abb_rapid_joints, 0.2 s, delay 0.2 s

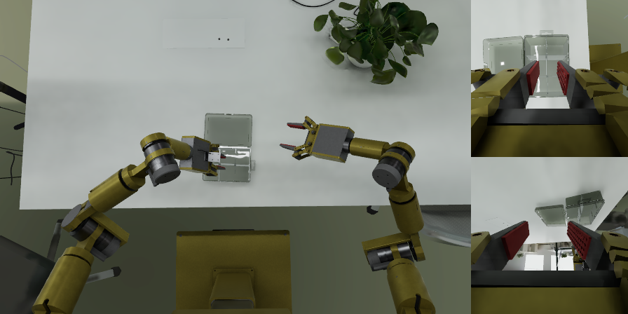R joints -61 80 -112 104 52 -85 -32, 557 -175 165, 27 71 -65, -94 34 -2, 60. L joints -138 -97 143 -80 -49 92 31, 483 31 120, -2 -42 -91, -100 7 -1, 28. Camera 323 -14 1356, 14 0 -99, -1 -100 0
T_ROB_R: MoveAbsJ [-60.9,80.0,-112.0,103.6,52.4,-85.0,-32.3], vmax, fine, tool0;
T_ROB_R: g_MoveTo 59.6;
T_ROB_L: MoveAbsJ [-138.0,-96.8,143.3,-80.1,-49.1,91.6,30.6], vmax, fine, tool0;
T_ROB_L: g_MoveTo 28.0;

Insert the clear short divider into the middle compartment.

T_ROB_R: g_MoveTo 60.5;
T_ROB_L: MoveAbsJ [-139.2,-94.8,142.2,-87.4,-51.7,96.9,26.3], vmax, fine, tool0;
T_ROB_L: g_MoveTo 70.8;
